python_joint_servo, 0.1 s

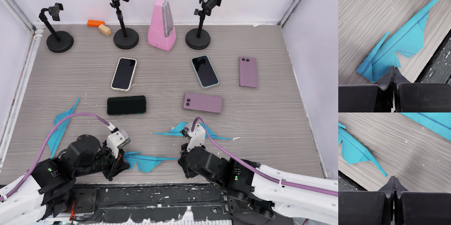R joints 66 67 19 0 13 41, 120 -61 35, 46 52 -72, 44 -84 -32, 0. L joints -44 48 7 -4 18 -10, 110 120 23, 27 -69 -68, -71 -61 34, 0. Camera 15 -13 709, 38 -1 -92, 0 -100 1
right.servo_j([1.157, 1.175, 0.335, 0.002, 0.235, 0.716])
right.gripper.move(0.000)
left.servo_j([-0.764, 0.836, 0.115, -0.062, 0.313, -0.174])
left.gripper.move(0.000)

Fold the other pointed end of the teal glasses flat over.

right.servo_j([1.207, 1.209, 0.307, 0.064, 0.402, 1.009])
left.servo_j([-0.768, 0.839, 0.109, -0.073, 0.321, -0.175])
